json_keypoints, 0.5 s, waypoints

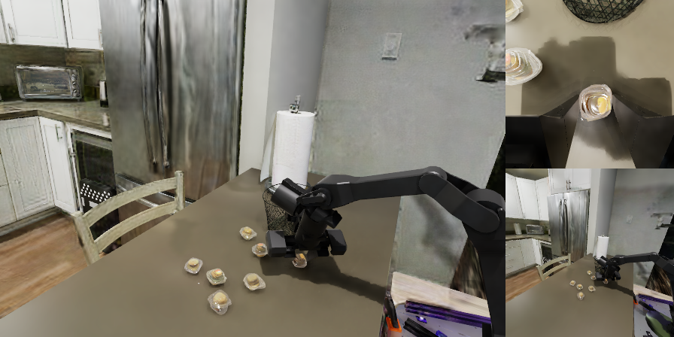R 430 -97 19, 24 -33 -91, -81 -59 0, 39. Camera 249 542 496, 43 -83 -35, -88 -48 6
{"arm": {"points": [401.8, -57.6, 128.9, 454.2, -79.7, 19.2, 406.5, -114.4, 19.3]}}

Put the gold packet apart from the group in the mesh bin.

{"arm": {"points": [401.7, -57.6, 129.1, 449.5, -83.1, 19.4, 411.1, -111.1, 19.5]}}
